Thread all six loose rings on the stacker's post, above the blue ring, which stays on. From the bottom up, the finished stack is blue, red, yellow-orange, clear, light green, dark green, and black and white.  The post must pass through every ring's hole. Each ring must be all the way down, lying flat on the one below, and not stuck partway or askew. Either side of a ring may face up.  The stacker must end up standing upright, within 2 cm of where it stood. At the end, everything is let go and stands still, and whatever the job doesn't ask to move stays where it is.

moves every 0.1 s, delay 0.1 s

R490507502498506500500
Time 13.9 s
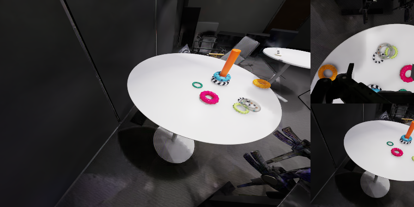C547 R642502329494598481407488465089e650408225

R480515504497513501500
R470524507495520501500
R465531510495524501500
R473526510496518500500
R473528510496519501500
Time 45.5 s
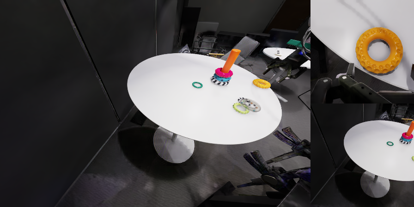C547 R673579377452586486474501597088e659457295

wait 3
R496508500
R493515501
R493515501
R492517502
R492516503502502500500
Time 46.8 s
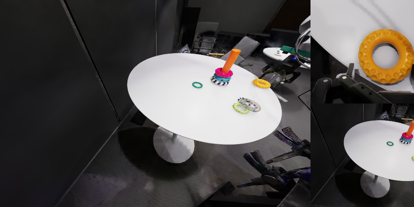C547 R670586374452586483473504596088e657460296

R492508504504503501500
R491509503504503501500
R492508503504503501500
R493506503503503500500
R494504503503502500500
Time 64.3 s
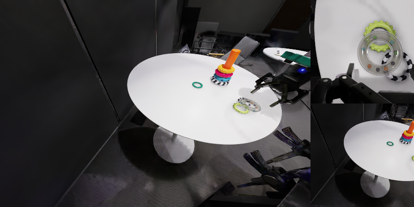C547 R618577327451586487476501597089e637424268

hold
hold
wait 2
R496506501
R493512501
R493513501
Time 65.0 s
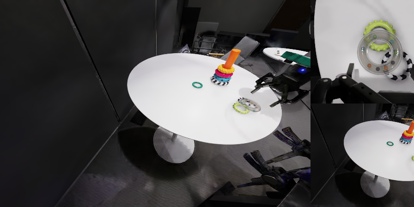C547 R618577327451586487476501597089e637424268

R493515501
R493514502
R493513502
R493512502
R493510502
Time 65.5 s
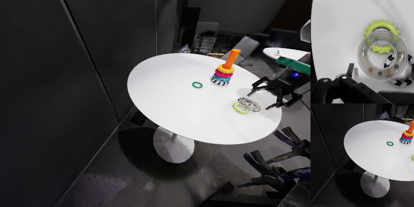C547 R616582326451586487476501597089e635426271

R493509501
R492509500
R493507500
R494505501
R496503502
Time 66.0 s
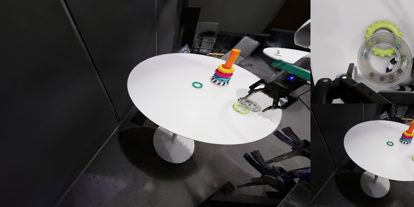C547 R614585325451586487476501597089e634428273

R497502503
R498502503
R498501502
R499501501
hold
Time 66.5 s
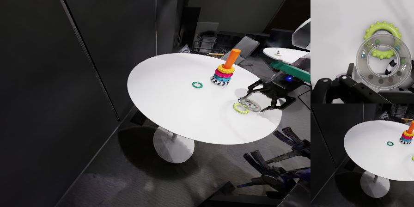C547 R614585326452586487475501597089e634428273

hold
hold
hold
hold
hold
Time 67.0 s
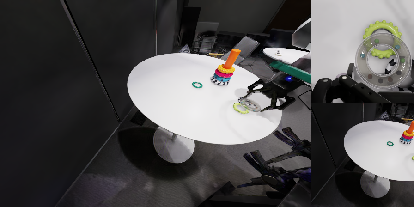C547 R614585326451586487476501597089e634428273

R499500500501499500474
R499500500501499500474
R500500500500499500477
R500500499500500500479
R500500499500500500479
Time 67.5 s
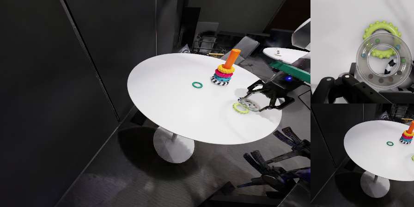C547 R614585326451586487476500597083e635427272

R500500499500500500479
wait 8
R500491500
R500482500
R500465504
R499450507
R497433513
R495423516
R493420523
R491422529
